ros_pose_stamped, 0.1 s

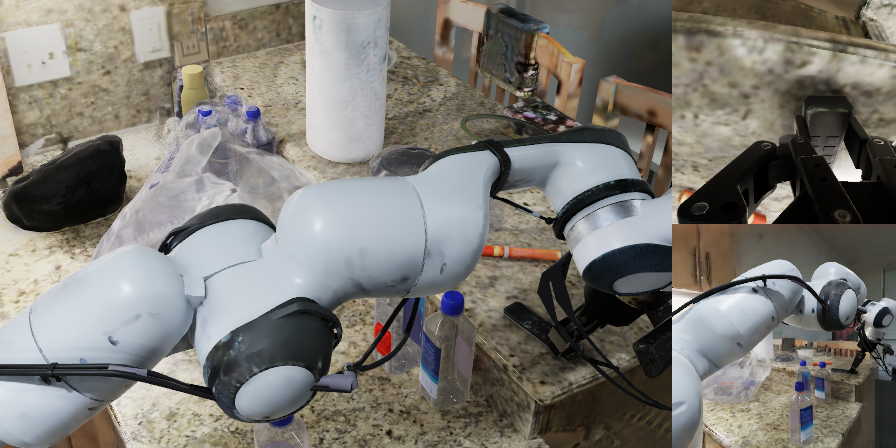R 754 -66 134, -1 44 -90, -100 -8 -3, 32. Camera 60 -622 886, 43 71 -56, 86 -52 0
pose: {position: {x: 0.7536, y: -0.0662, z: 0.1344}, orientation: {x: -0.719, y: 0.657, z: 0.159, w: 0.163}}
gripper: {position: 0.0323}

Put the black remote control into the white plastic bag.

pose: {position: {x: 0.7562, y: -0.0671, z: 0.1314}, orientation: {x: -0.727, y: 0.649, z: 0.150, w: 0.168}}
gripper: {position: 0.0002}
